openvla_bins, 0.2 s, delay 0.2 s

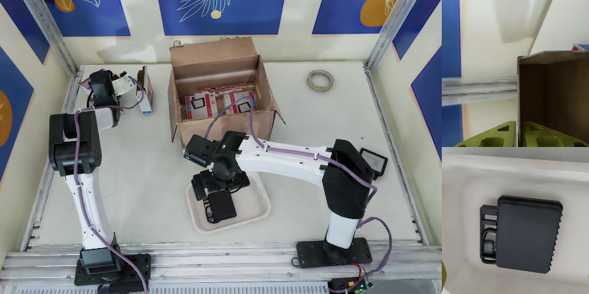R -5 120 905, -10 46 88, 94 -25 24, 93. L -410 -230 1110, -36 -57 73, 27 69 67, 2. Camera 942, -1 -51 -86

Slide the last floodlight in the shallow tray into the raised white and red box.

127 131 131 126 129 130 255 128 128 128 128 128 128 0
